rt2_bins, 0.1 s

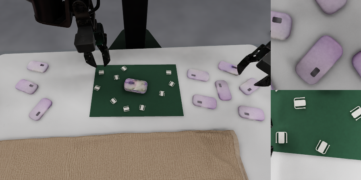R 320 -152 40, 13 1 -99, 8 -100 0, 29. L 409 412 38, 0 0 -100, -77 -64 0, 60. Camera 715 -23 559, -47 1 -88, 4 100 -1

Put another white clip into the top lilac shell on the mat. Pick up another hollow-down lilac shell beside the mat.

0 128 128 128 128 128 128 176 128 131 127 128 128 130 93
